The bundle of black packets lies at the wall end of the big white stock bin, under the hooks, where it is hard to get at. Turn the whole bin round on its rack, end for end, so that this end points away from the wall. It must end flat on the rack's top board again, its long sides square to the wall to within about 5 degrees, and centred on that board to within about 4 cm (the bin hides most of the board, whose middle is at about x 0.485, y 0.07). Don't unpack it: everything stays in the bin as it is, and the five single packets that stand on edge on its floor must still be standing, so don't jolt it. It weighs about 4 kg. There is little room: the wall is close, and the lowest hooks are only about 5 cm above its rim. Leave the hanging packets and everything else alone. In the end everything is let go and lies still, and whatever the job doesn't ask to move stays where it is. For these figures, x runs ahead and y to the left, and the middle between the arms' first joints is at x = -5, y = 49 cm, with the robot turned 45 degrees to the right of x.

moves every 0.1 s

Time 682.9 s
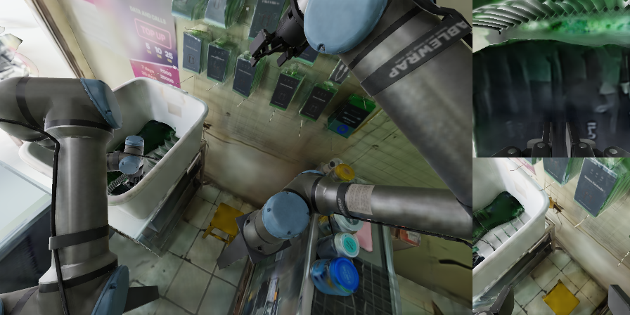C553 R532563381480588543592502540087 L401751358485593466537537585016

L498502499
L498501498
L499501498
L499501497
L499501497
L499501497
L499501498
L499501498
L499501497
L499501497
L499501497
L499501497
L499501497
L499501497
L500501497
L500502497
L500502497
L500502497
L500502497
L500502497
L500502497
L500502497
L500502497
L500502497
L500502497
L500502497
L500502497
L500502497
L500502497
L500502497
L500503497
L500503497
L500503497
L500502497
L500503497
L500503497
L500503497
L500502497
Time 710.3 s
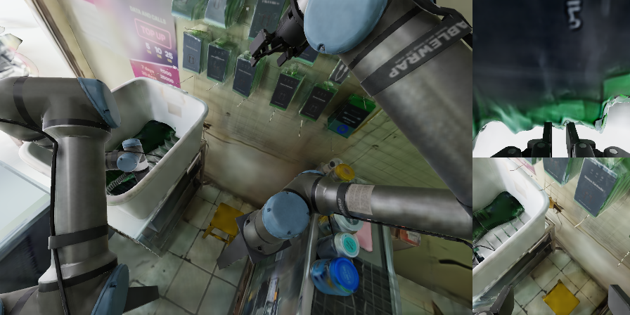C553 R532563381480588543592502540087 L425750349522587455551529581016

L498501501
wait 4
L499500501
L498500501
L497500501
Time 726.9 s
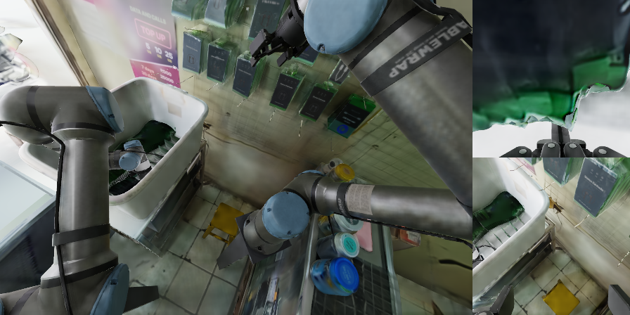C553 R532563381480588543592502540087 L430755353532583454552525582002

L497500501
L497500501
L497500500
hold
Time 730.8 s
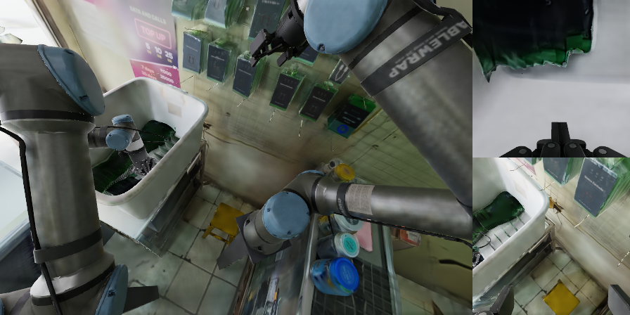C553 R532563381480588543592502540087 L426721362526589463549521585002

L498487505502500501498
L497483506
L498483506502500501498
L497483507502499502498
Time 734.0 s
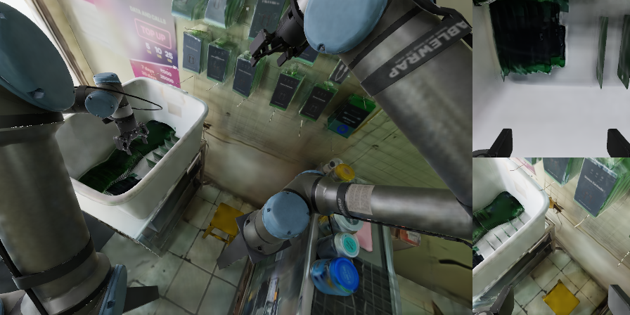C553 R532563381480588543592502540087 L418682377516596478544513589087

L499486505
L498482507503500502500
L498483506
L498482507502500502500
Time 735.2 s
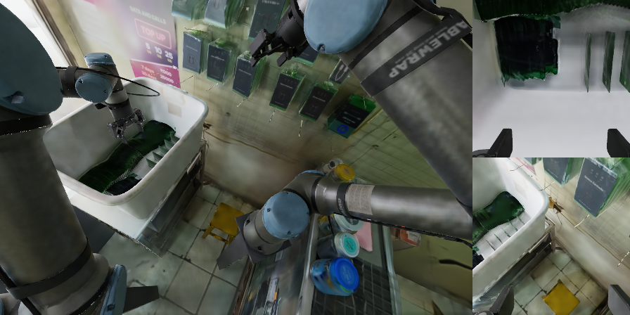C553 R532563381480588543592502540087 L415667382512598484543510590087

L498482507502500501500
L498482506503500502500
L499487505
L499487504
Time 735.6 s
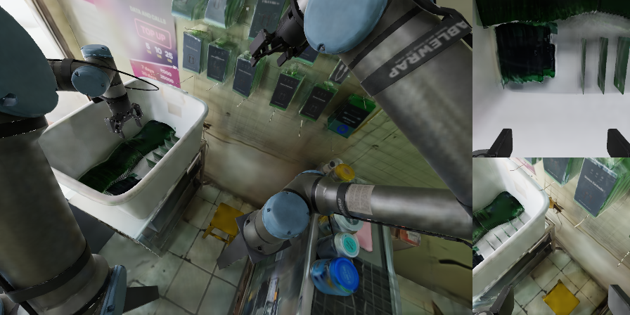C553 R532563381480588543592502540087 L414662384510599486543508590087

L499486505502500501500
L498482506
L498482506502500501500
L499482506502500501500
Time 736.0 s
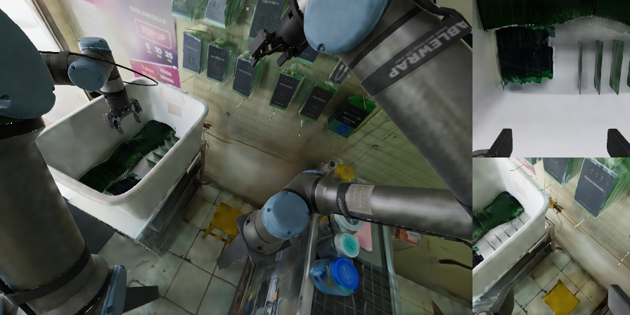C553 R532563381480588543592502540087 L413657386509599488543507590087

L498482505502500502500
L498482506503499502500
L499487504
L500487504
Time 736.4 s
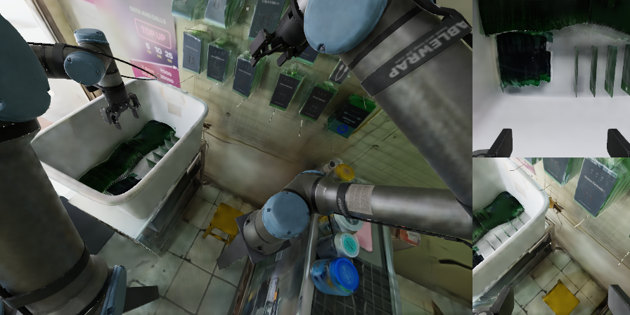C553 R532563381480588543592502540087 L413652387507599490542506591087

L499485505502500501500
L498481506
L498482505502500502500
L499482505
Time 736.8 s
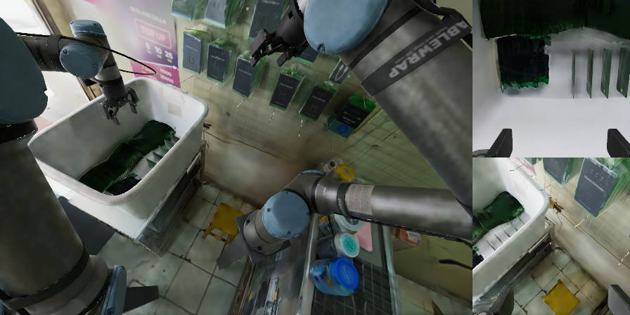C553 R532563381480588543592502540087 L412647389506599492542505591087

L499482505502500502500
L498481506503500501500
L499487504
L499486504
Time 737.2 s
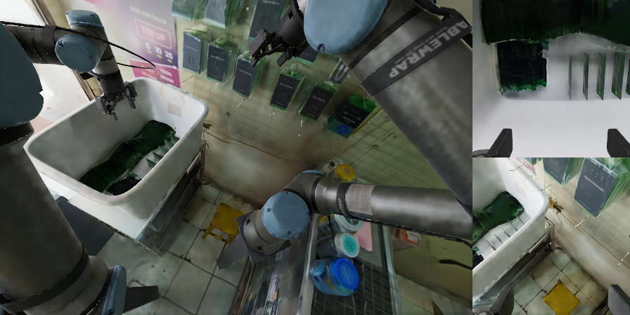C553 R532563381480588543592502540087 L411642390504600494542504591087

L499485504502500501500
L498481505
L498482505502499502500
L499482505502499502500
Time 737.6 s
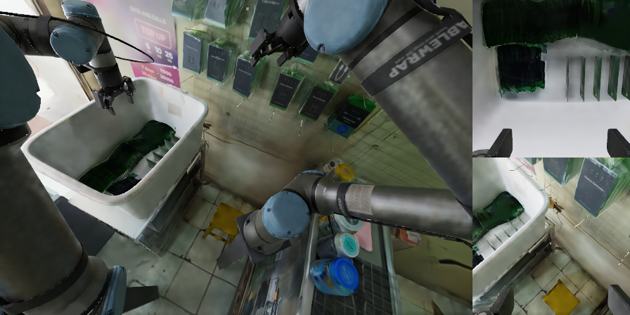C553 R532563381480588543592502540087 L410636392503600496541503591087

L499482505503500502500
L499484504
L499484504502500501500
L499483504
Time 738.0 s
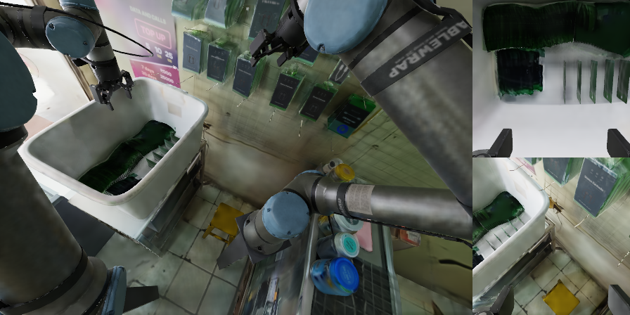C553 R532563381480588543592502540087 L409631393501600498541501591087

L498481504502499501500
L499484504
L500488502502500501500
L500491502
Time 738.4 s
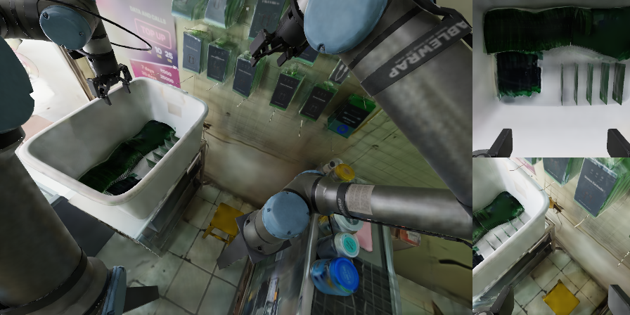C553 R532563381480588543592502540087 L408627395500600499540500591087

L500495501
L501497500
L501498500
L501498500
L501498500
L501498500
hold
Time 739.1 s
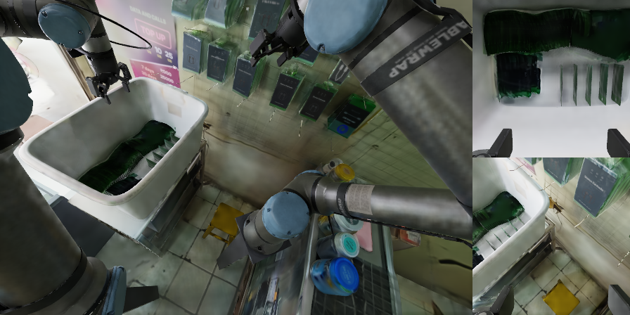C553 R532563381480588543592502540087 L408626395500600500540500591087

hold
hold
hold
hold
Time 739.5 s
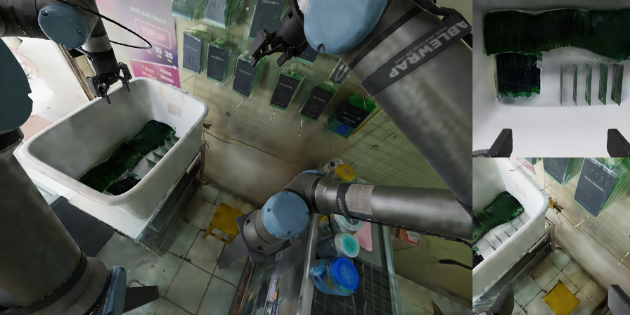C553 R532563381480588543592502540087 L409626395500600500540500591087

hold
hold
hold
hold
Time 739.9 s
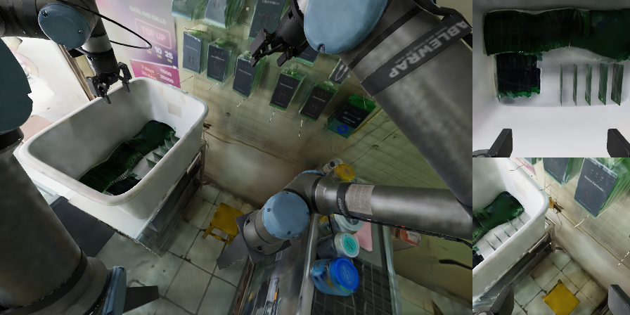C553 R532563381480588543592502540087 L409626395500600500540500591087

hold
hold
hold
hold
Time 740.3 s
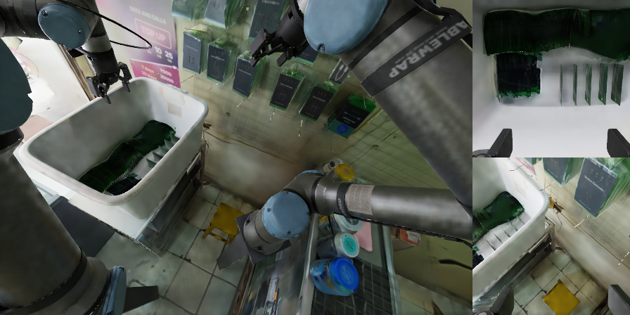C553 R532563381480588543592502540087 L409626395500600500540500591087

done
